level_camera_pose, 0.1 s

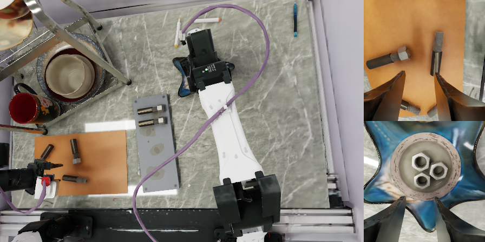R -26 646 203, -18 89 42, 91 -1 41, 44. L -491 616 -100, 49 87 -2, -6 1 -100, 45. Camera 707, -14 98 10, 99 14 0
R494661301482589542591499541044 L377654225549587498494501400045

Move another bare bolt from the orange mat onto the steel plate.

L375659219550586492490496401045
